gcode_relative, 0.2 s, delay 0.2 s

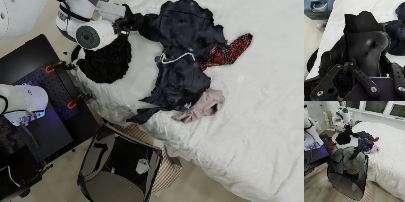R 545 54 276, 36 34 -87, 70 -72 1, 56. Camera 476 -345 1136, 2 3 -100, 84 -54 0

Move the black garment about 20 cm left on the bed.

G91 G1 X-1.1 Y1.0 Z-0.9 A0.0 B-0.1 C0.0 S87.4
